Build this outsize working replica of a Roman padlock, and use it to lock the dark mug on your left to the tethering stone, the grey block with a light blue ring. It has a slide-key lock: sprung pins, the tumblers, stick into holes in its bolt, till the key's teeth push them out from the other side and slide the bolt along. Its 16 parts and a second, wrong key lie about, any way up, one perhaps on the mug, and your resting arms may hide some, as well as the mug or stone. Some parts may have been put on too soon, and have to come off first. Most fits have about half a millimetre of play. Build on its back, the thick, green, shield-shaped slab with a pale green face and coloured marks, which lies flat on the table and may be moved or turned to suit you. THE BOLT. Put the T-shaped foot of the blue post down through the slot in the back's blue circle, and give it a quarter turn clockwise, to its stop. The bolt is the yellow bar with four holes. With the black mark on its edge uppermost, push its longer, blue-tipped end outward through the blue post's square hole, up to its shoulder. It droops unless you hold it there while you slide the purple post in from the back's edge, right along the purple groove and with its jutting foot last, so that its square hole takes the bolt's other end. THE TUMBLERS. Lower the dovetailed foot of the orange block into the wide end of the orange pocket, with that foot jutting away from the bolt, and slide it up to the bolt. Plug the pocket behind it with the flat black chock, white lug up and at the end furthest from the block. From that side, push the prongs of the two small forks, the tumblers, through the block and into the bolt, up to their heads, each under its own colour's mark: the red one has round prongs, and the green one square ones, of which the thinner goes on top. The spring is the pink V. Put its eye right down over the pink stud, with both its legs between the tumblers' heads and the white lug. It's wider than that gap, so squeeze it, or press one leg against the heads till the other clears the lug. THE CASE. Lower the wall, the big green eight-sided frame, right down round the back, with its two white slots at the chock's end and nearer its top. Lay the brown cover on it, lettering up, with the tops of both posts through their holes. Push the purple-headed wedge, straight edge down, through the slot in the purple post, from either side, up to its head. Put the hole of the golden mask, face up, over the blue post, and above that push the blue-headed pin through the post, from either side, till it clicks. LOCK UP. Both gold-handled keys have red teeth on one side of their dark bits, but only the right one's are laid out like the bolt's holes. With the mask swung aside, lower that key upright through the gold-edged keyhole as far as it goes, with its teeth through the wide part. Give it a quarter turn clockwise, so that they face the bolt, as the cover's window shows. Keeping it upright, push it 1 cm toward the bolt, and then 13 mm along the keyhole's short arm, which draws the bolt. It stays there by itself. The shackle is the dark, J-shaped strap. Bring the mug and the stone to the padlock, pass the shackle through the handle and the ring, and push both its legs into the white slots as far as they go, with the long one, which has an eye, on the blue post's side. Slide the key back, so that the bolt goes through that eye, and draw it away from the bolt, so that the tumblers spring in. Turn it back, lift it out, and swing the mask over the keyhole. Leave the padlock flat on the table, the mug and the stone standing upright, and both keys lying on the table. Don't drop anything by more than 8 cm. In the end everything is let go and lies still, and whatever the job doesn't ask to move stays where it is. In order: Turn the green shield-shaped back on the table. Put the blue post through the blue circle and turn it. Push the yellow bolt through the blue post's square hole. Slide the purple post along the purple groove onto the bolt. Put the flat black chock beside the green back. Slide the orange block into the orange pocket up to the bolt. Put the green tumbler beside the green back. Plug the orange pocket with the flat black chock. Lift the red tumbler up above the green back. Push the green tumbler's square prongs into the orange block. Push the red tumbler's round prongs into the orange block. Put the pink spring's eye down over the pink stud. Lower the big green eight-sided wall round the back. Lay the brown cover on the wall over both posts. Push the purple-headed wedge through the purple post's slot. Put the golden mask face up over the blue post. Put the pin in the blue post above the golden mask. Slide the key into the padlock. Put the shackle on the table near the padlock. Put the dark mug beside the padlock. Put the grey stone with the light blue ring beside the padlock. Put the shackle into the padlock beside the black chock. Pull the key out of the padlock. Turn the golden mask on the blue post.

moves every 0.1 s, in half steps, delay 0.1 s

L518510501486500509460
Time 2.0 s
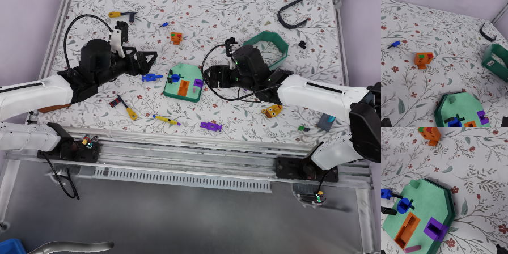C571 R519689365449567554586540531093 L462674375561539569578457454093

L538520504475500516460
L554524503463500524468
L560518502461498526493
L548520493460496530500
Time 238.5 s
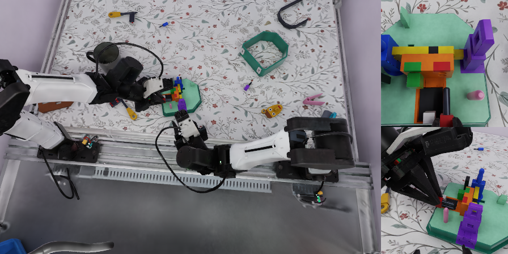C571 R488692324455533583587497549035 L474705346567573510516499401010

L513486511502496496490
L511484511502496496490
L511486509
L511486509
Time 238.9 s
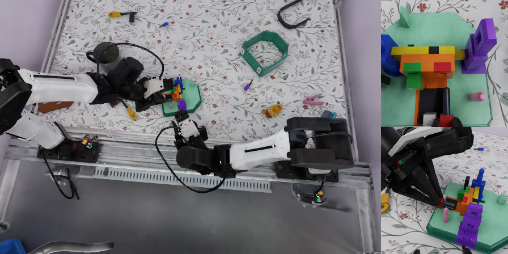C571 R488692324455533583587497549035 L474705346567573511516500401010

L511486509
L511486509
L508486508
L506492506
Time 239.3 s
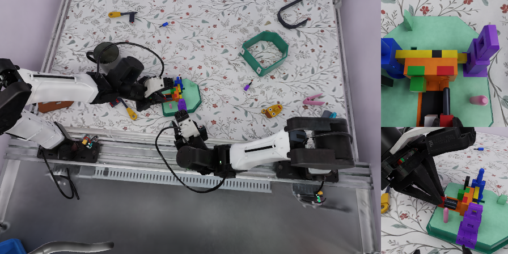C571 R488692324455533583587497549035 L475703347568572512518500402010

L502496502
hold
hold
L500496504502500496490
L500496506504500492490
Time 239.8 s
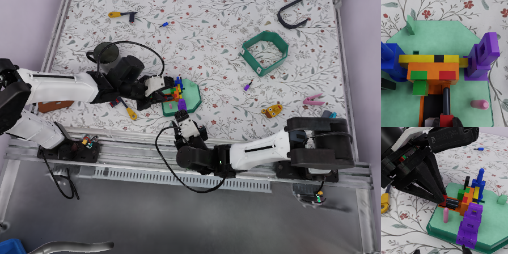C571 R488692324455533583587497549035 L475703347568572512518500402010

L498496504504500494490
hold
L492506494
L492506494
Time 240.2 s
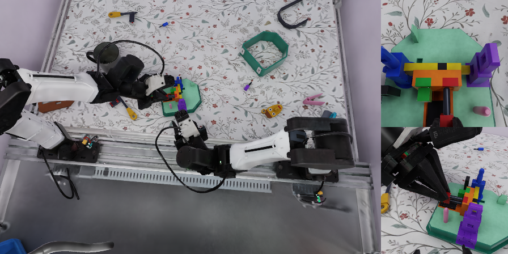C571 R488692324455533583587497549035 L477702348570570514518501402010

L492506494
L492506494
L492506494
L494504494
L496502496
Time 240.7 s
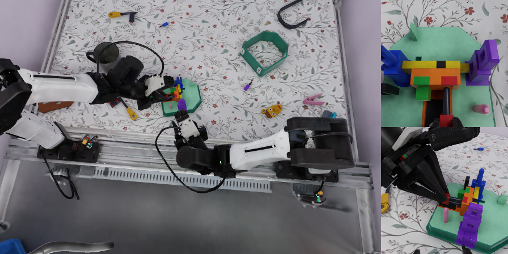C571 R488692324455533583587497549035 L476703347570570513518501402010

hold
hold
hold
hold
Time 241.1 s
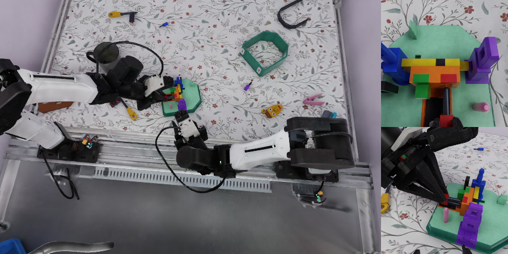C571 R488692324455533583587497549035 L476702347571570513518501402010

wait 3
L500504494
L502506492
L502506492
L504504494
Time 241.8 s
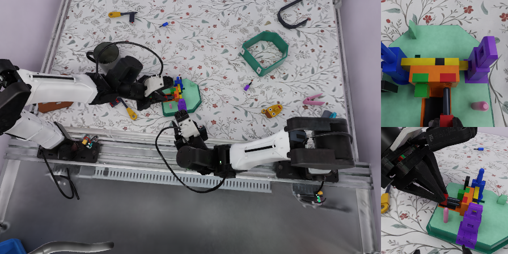C571 R488692324455533583587497549035 L476703347570570513518501402010

L506502498
L506500500
L508500500
L508500500
L508500502
L510500501
L512502501
L512500501
L510502505
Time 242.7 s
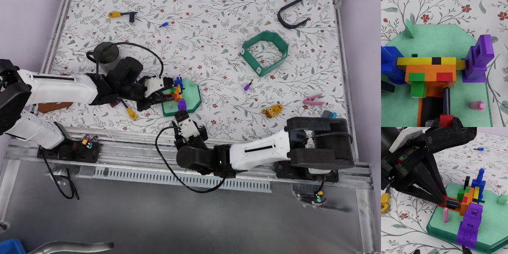C571 R488692324455533583587497549035 L476703346571570512517500401010

L508500508
L509500510
L509500510
L509500510
L509498510
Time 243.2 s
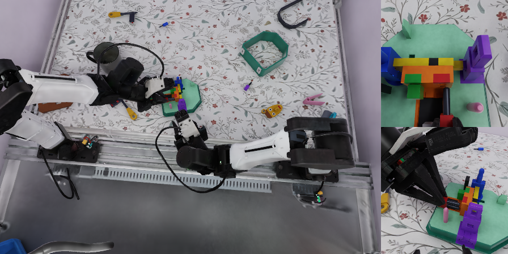C571 R488692324455533583587497549035 L476704346570570512517500401010

L509494510
L506492508
L502494504
L502496504
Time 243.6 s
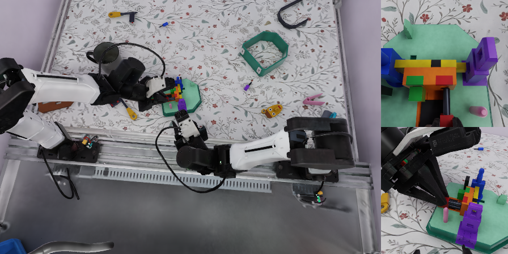C571 R488692324455533583587497549035 L477704347570570513518500402010

L502494504
L502496504
L502494504
L502496504
L502496504
L502496504
L502496504
L502496502
L502496502
L502496502
L502496502
L502496502
L502496502
L502496502
L502496502
L502496502
L502496502
L500496504
L498494506
L498494506
L500492504
L502492502
L502492502
L502492502
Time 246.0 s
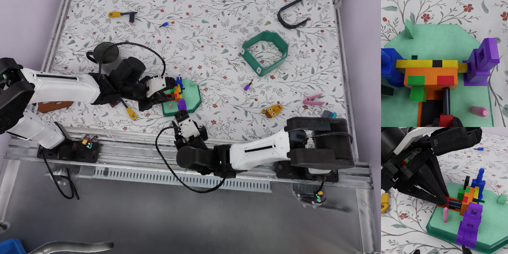C571 R488692324455533583587497549035 L477703347569571513518500402010

L502490502
L504490500
L504490498
L506492498
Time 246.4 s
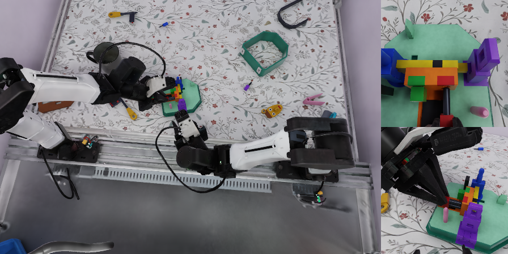C571 R488692324455533583587497549035 L477703347569571513518500402010

L506492500
L506492500
L506492502
L506492500
L506492502
L506492502
L506492502
L506492502
L506492502
L506494502
L506492502
L502494504
L498494506
L498494506
L496494504
L498494502
L496494502
L496494502
L496494502
L494500496
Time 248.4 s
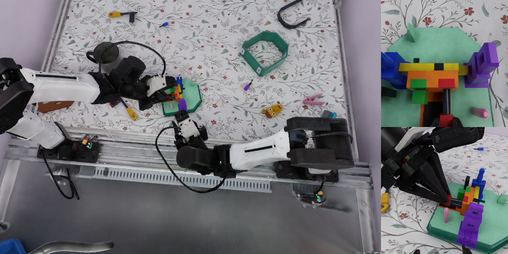C571 R488692324455533583587497549035 L477703347570570513518501402010

L496500494
L498500494
L500500494
L500500496
L500500496
L502502496
L502502496
L502502496
L502502496
L502500496
L502500496
L502502496
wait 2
L500502500498500498490
L502504500
L506502498
L512504497
L516502499
L518502503
L522502503
L522500505
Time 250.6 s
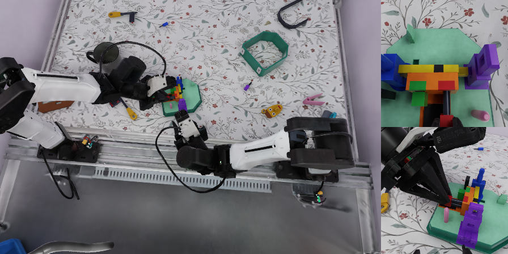C571 R488692324455533583587497549035 L479703348570570513518501402010

L522500503
L520500503
L522500505
L516500503
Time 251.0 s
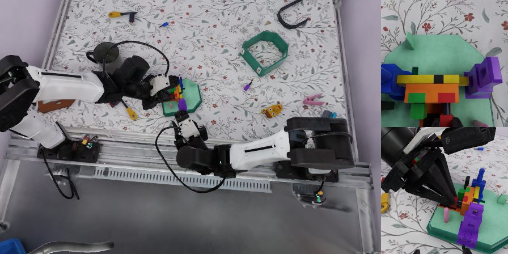C571 R488692324455533583587497549035 L481703348571570513518500402010

L514500503
L508502502
L508500502
L508500502
L508502502
L506500502
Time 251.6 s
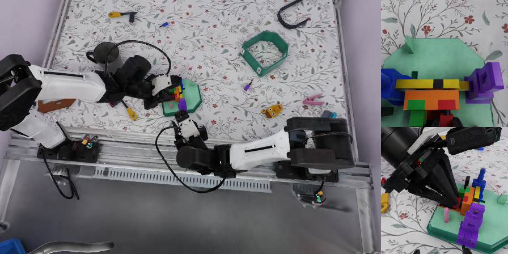C571 R488692324455533583587497549035 L482703348571570513518500402010

L504502502
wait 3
L498502502
L494502504
L496502504500498500514
L496502504500498500508
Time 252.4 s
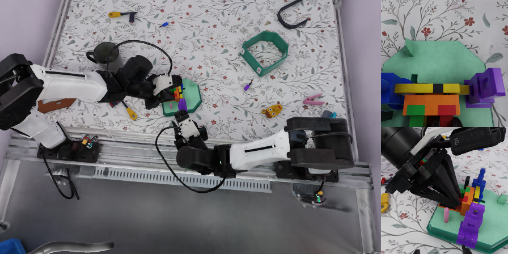C571 R488692324455533583587497549035 L483703348571570513518500402011

L496502502500500500507
L488512499496500504500
L488512497496500504500
L488512497496500506500
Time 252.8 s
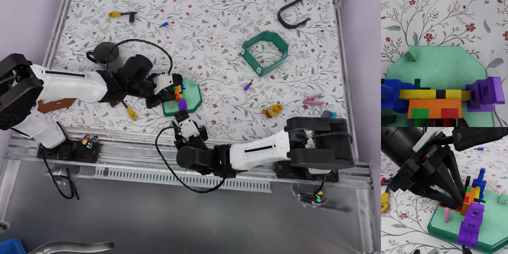C571 R488692324455533583587497549035 L483701349572568514518501402018

L490512495
L490512495
L490512495
L490512495
L492510494
L492512494
L492512494
L492510494
L492510494
L492510494
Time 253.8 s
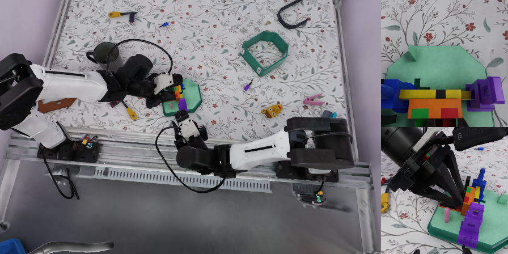C571 R488692324455533583587497549035 L483701349572568513518501402018

L492510494
L492510494
L494508496
L494508498
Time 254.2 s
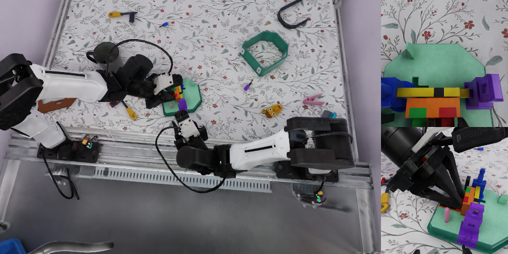C571 R488692324455533583587497549035 L483702349571569513517500402018

L496506498
L496506498
L496504498
L498504498
L498504498
L498504498
L498504498
L498504498
L498504498
L498504498
L498504498
L498504498
R509488521496506500521 L488494497
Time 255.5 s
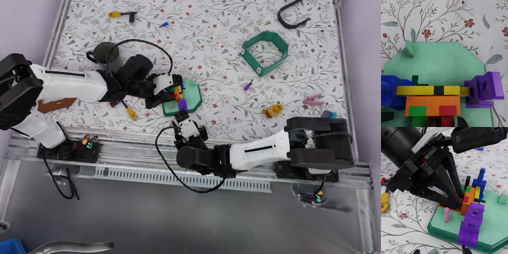C571 R488692324455533583587497549035 L483702349571570512517500402018

R521476543492512500521 L478484495
R534466562486520501514 L466472496
R541448578482526507500 L458456496500498498500
R534438572481526511500 L458452495
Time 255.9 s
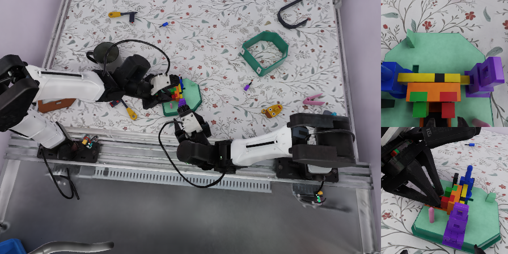C571 R494692331464538585591494541055 L479701349570570513519499402018

R538448566479526513500 L441460491490496497500
R548468561479526511500 L423472489482494499500
R554480559479526509500 L415478489476492499500
R560486559479528511500 L415480481472490498500
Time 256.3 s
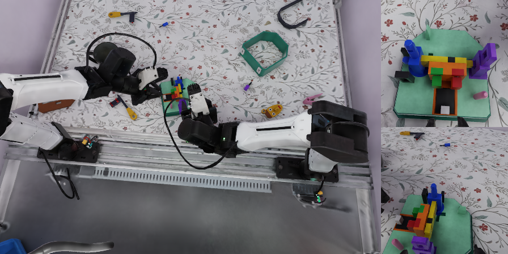C571 R502689342475544586596499528055 L469695350570570514525494403018

R559484557479530513500 L420482473470492494500
R553480551481528515500 L428488468470492494500
R559480549481530517500 L436490464470494494500
R563482546481532517500 L446488461471494492500
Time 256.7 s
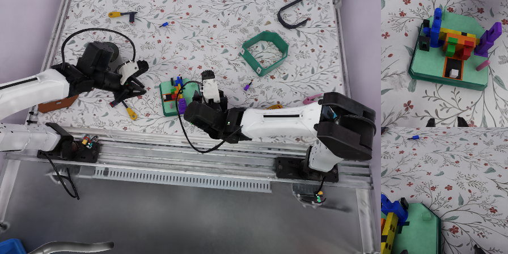C571 R512690350488551585599501513055 L457692350571569512533482407018

R556484539483528517500 L456490463475496491500
R560484538483532517500 L474494467482500493500
R564486536483534517500 L490496475488504495500
R556484531485530517500 L499498478492506496500
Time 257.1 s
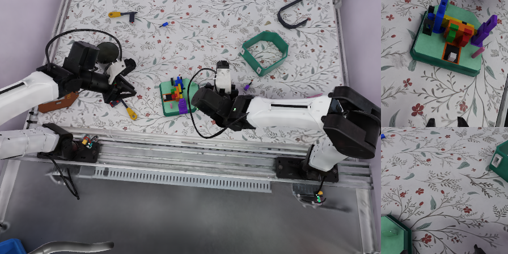C571 R523691356500558581600504497055 L451691347573568509536473411018

R564484530485532517500 L501500484496506498500
R568486526485534519500 L499498488
R555484521489530517500 L499498490
R563484520487534517500 L499498490
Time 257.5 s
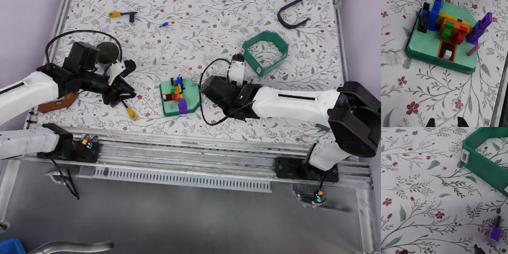C571 R534693361512564576598506480055 L451691346573568507535472411018

R567486516487536517500 L500498494
R555484515489532517500 L500498498
R565484512489536517500
R569484508489538517500
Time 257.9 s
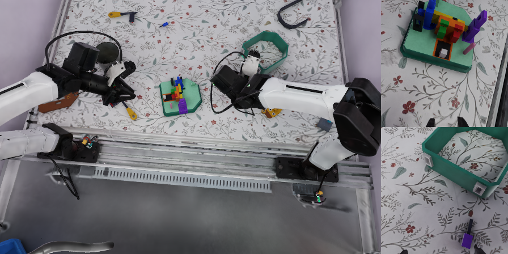C571 R544694363522569569593507464055 L451691345573568506533471410018

R554482505493532516500
R564482502491536517500
R566484498491538517500
R582486493489546517500
